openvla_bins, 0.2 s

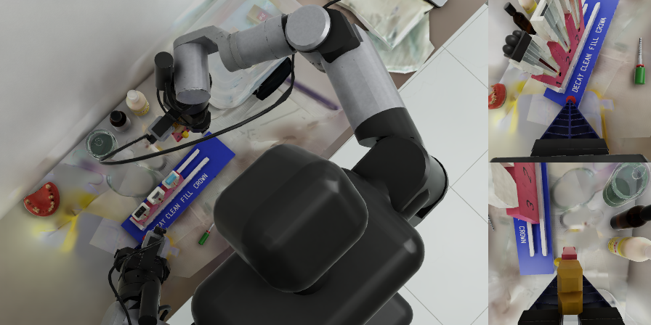R -139 -89 1416, -17 38 91, -73 -66 13, 18. L -226 182 1402, -4 -51 86, 91 34 24, 0. Camera 1439, 0 -19 -98

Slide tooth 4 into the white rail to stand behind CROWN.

146 134 121 128 128 128 0 128 129 129 126 128 128 0
